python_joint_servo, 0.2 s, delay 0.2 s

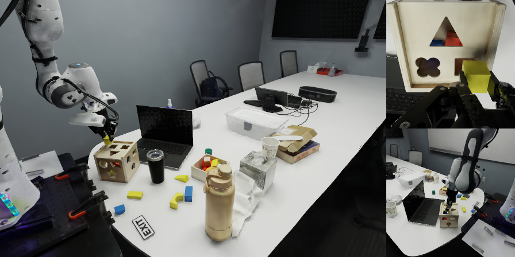R joints 24 18 15 -158 29 189 -34, 352 236 184, 16 15 -98, -66 76 1, 30. Camera 118 -656 629, 58 69 -44, 76 -64 -2
arm.servo_j([0.416, 0.317, 0.254, -2.751, 0.499, 3.301, -0.588])
arm.gripper.move(0.030)

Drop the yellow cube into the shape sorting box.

arm.servo_j([0.405, 0.361, 0.257, -2.725, 0.495, 3.341, -0.586])
arm.gripper.move(0.000)
